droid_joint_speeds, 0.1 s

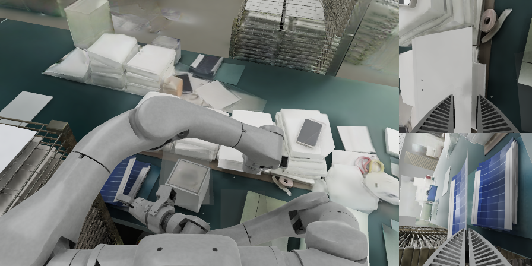R joints -37 -30 -112 -123 118 47 -21, 374 241 116, 53 75 -39, -4 -44 -90, 2. L joints -16 -22 113 -75 -86 66 15, 515 -222 154, 56 -10 -82, -80 15 -57, 36. Camera -109 -4 982, 67 -3 -74, -1 -100 3

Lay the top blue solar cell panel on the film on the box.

[-0.45, -0.13, 0.48, 0.04, -0.31, -0.41, -0.19, 1.00, 0.00, 0.00, 0.00, 0.00, 0.00, 0.00, 0.00, 0.69]
